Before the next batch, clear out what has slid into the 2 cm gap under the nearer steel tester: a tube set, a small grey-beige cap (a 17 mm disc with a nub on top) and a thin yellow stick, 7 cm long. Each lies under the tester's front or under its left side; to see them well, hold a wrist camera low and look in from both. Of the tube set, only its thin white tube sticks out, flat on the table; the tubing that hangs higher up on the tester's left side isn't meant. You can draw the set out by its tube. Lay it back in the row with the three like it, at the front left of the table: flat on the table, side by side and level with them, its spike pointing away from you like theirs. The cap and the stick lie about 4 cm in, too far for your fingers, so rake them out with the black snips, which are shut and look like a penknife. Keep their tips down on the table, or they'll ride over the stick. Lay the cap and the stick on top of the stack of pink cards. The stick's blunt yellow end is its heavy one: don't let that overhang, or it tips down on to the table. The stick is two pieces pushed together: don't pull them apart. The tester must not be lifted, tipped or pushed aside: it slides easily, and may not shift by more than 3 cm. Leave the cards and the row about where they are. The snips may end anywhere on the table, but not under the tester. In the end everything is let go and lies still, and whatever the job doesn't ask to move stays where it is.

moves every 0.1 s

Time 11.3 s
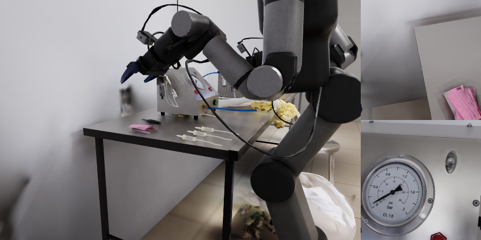C512 R548513586406525522523502597102e653499516 L463517478433558547559503581102e555513416

R502504498507497497460 L503503502497507502460
R504508497514494494460 L506507505495515505460
R506511496516493492460e521486510 L507510503494516506460e491489457
R506511495516493492460e525483513 L507511502494516506460e490486457
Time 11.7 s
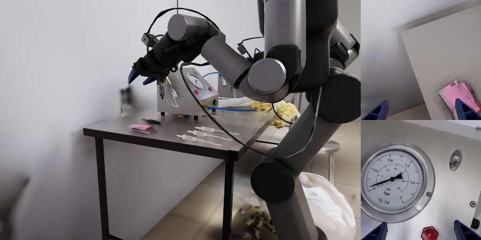C512 R550516585406529520515480597049e657497518 L465519480439556556573513567048e553511406

R506512493516492492466 L508512504493517506469
R505510494516492493482 L507511503494516506485
R505510495516493494495e514488507 L508510504495516507500
R506511496516493494500e516486508 L508511503495516507500
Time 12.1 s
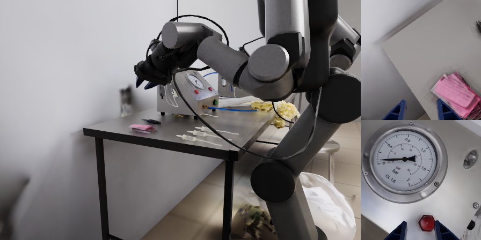C512 R552520583407533518501455589024e662492521 L468523482448555566585526545026e550506395

R507513494515492493500 L508511504495516508500
R506511495516492494500 L507511503495515508500
R506510495516493494500 L508512504495515508500
R506511496515493494500e508491503 L508511504495515509500
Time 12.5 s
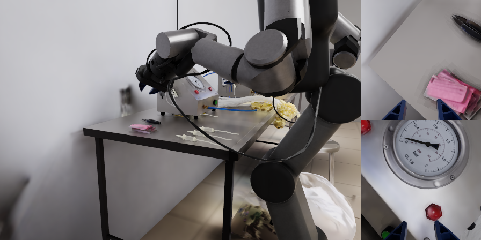C512 R554524581409538516487435575024e665489521 L471527485458553573589541522026e547500388

R505510495516492494500e509491505 L509511504495515509500
R506511495516492494500 L509511503495515509500
R506511495516492494500 L508511504495514509500
R507511496516492495500 L508510504495514510500
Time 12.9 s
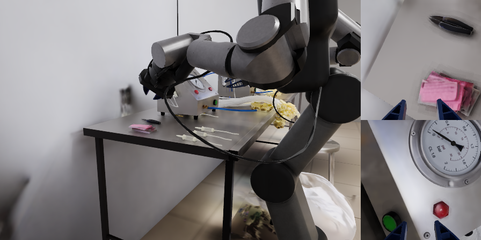C512 R557528580410541515473421554024e668487522 L475531486466553578584554499026e542495383

R507511496516492495500 L508510505495515510500
R507512496516493494500 L508511504494514510500
R506511496516492494500 L508510505495514511500
R505510495516492495500 L509510505495514511500
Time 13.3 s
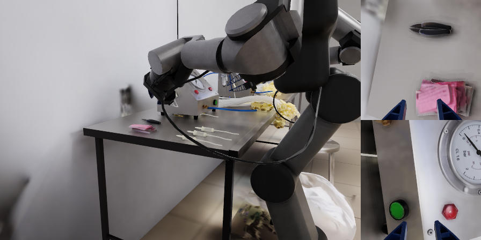C512 R559532578412544515462413532024e669486521 L478534488474554580573565479026e538491381

R506511496516492495500 L508511504495513510500
R507511495515492495500e505494499 L508510505495514511500
R507511496515492495500 L507510505495514511500
R506511495516492495500 L508509505496513511500
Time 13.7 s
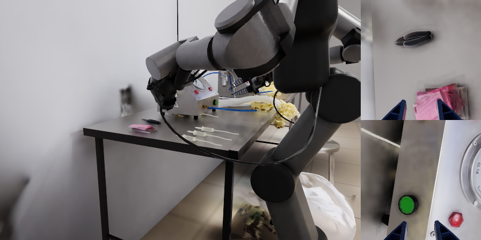C512 R562537577413547515452412501024e670484520 L482539490482557580552575459026e533489381

R506511496516492495500 L508509505496513512500
R506511495515492495500 L508510505495514512500
R506511496515493494500 L508510505496514511500
R506510496515493494500 L508510504496513511500
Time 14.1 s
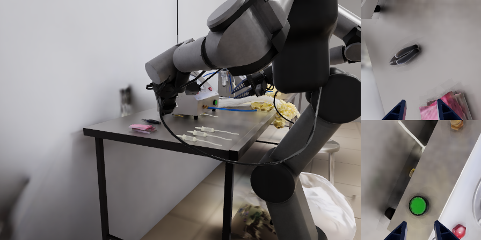C512 R564541575415550517447419474024e671483518 L486543492488559580528579445026e530488383

R506510495515491495500e504495500 L508510504496513511500
R506510495515491495500 L508509505496514512500
R507512496515491494500 L508510505496514512500
R507511496516491494500 L508510505496514512500
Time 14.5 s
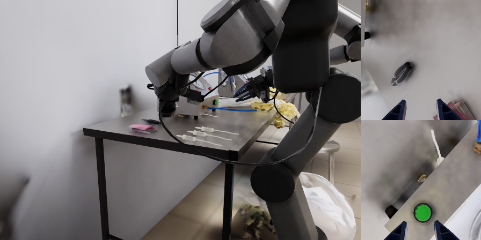C512 R566545574417553518446433448024e672482518 L489547494493562578501578438026e528488385

R504507497509496496500 L508509504497512510500
R501502498 L507508504498510508500
L505507503498508506500
L503504502499505503500
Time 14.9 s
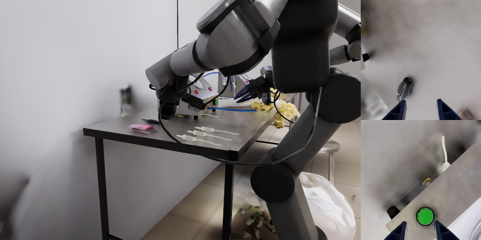C512 R567546573418554519446437444024e672481517 L492550496497564577484575436026e526488387

L503503502499504503500
L503504502499505504500
L504504503499506505500
Re502498504 L504504502499505504500
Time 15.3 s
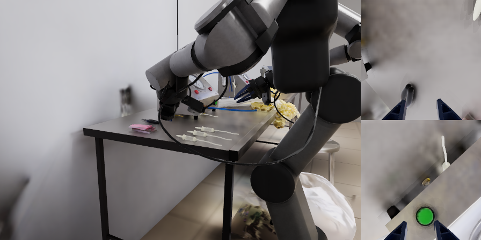C512 R567546573418554519446437444024e672481517 L493551496498565576476574437026e525488387

Re502498504 L504504502499506505500
L502503501499503503500
hold
hold
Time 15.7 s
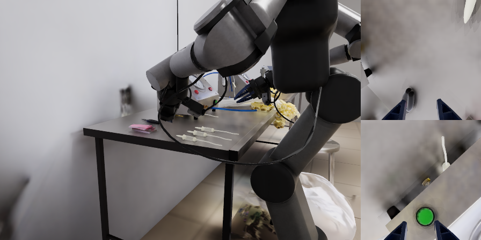C512 R567546573418554519446437444024e672481518 L493552497498566575470572437026e525488388

hold
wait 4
R498499500499500501500e500500502
R492494499496501504500e500501506
R484488498493502507500e499502510
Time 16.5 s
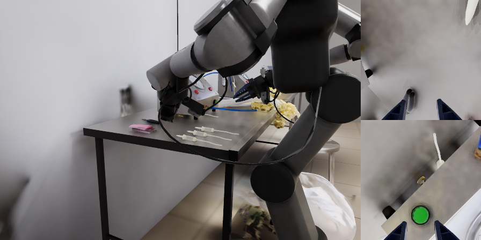C512 R565544573416551518448432448024e672481520 L494552497499566575470572437026e525489388

R476482497490503510500e499503515
R469477496486504513500e498503520
R466473494483504515500e497504524
R465471493479505515500e496503527
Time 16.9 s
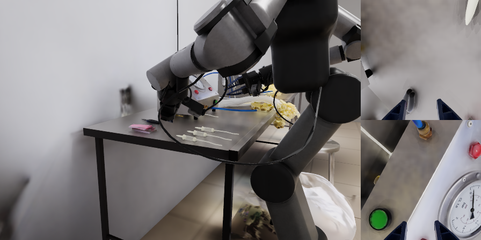C512 R553534571409538514460413471024e671482528 L494552497499566575470572437026e525489388

R465471492475505514500e494502530
R465472491473505514500e493502533
R468475492470506512500e491500535
R471481491467506509500e490498536
